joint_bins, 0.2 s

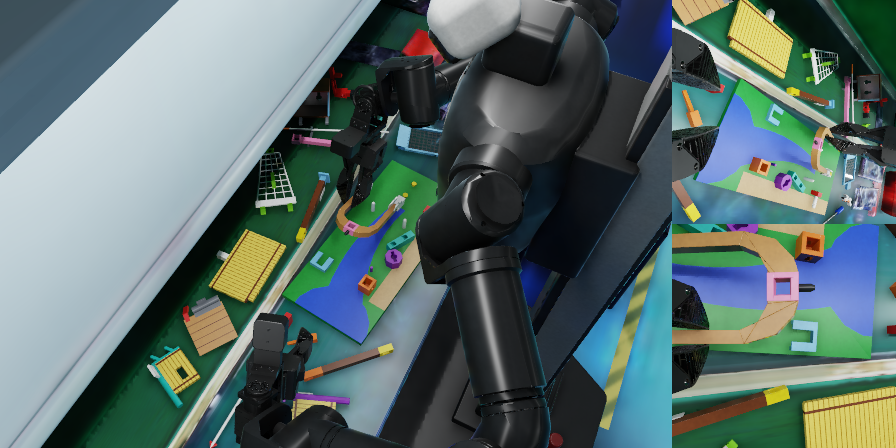R joints -25 -36 61 -130 25 73 66, 299 -41 93, 3 36 -93, 100 -5 1, 12. L joints 61 51 38 -113 27 -9 -65, 233 324 190, 25 -78 -57, -95 -31 0, 30. Camera -68 731 1265, 26 -50 -83, -89 -46 0

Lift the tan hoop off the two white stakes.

138 129 122 140 124 112 118 0 128 128 128 128 128 128 128 82
